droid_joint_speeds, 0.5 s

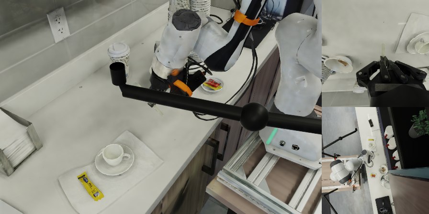R joints 59 -5 -31 -159 -60 167 82, 363 234 111, 33 2 -94, -5 100 0, 10. Camera -125 732 729, 49 -55 -68, -75 -66 -2

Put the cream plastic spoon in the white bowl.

[-0.14, -0.03, -0.15, 0.03, 0.09, -0.08, -0.06, 0.99]
